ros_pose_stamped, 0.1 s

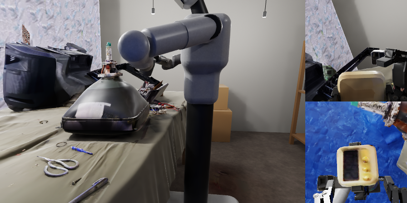R 294 -181 372, 42 89 16, 30 3 -95, 71. L 315 -143 383, 30 -92 25, -88 -36 -30, 65. Camera 102 1006 359, 12 -97 -21, -99 -12 0
right_pose: {position: {x: 0.2936, y: -0.1806, z: 0.3720}, orientation: {x: -0.644, y: 0.057, z: -0.263, w: 0.716}}
right_gripper: {position: 0.0715}
left_pose: {position: {x: 0.3153, y: -0.1428, z: 0.3834}, orientation: {x: 0.433, y: -0.433, z: 0.703, w: 0.361}}
left_gripper: {position: 0.0649}

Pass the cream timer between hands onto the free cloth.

right_pose: {position: {x: 0.2936, y: -0.1805, z: 0.3720}, orientation: {x: -0.644, y: 0.057, z: -0.262, w: 0.716}}
right_gripper: {position: 0.0724}
left_pose: {position: {x: 0.3490, y: -0.0877, z: 0.3892}, orientation: {x: 0.445, y: -0.410, z: 0.729, w: 0.321}}
left_gripper: {position: 0.0238}
